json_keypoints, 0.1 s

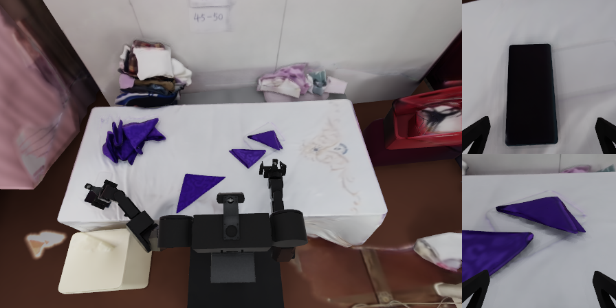R 442 -230 81, 93 -1 -38, -1 -100 -2, 99. L 284 709 73, 22 62 -75, 94 -33 1, 99. Camera -160 -12 1343, 47 1 -88, -2 -100 -2
{"right": {"points": [331.1, -229.3, 126.7, 443.0, -170.8, 82.3, 441.2, -289.6, 80.4]}, "left": {"points": [256.8, 634.3, 163.0, 340.1, 689.2, 73.5, 227.4, 728.5, 72.4]}}

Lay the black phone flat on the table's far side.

{"right": {"points": [331.0, -229.3, 126.7, 443.0, -170.8, 82.2, 441.2, -289.6, 80.3]}, "left": {"points": [254.7, 645.0, 164.7, 336.8, 702.2, 75.6, 223.5, 739.4, 74.9]}}
